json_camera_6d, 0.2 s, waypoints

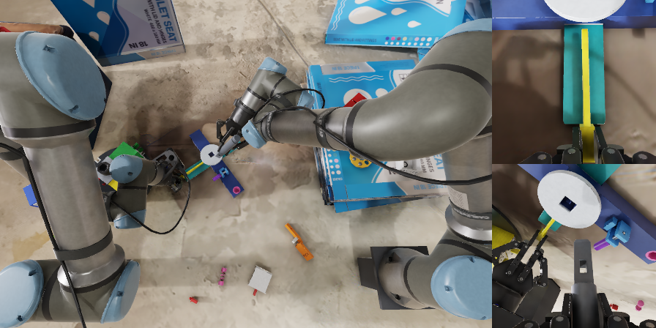R -75 -48 838, -50 76 41, 86 44 24, 24. L -254 53 939, 22 14 97, 60 76 -24, 13. Camera 945, 1 -33 -94
{"right": {"position": [-0.075, -0.048, 0.838], "rotation": [0.001, -0.477, 0.879, 0.863, 0.444, 0.240], "gripper": 0.024}, "left": {"position": [-0.254, 0.053, 0.939], "rotation": [0.770, -0.632, -0.089, 0.598, 0.763, -0.245], "gripper": 0.013}}

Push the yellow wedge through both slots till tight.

{"right": {"position": [-0.091, -0.052, 0.851], "rotation": [0.188, -0.419, 0.888, 0.836, 0.543, 0.079], "gripper": 0.000}, "left": {"position": [-0.254, 0.053, 0.939], "rotation": [0.770, -0.632, -0.088, 0.598, 0.763, -0.246], "gripper": 0.000}}
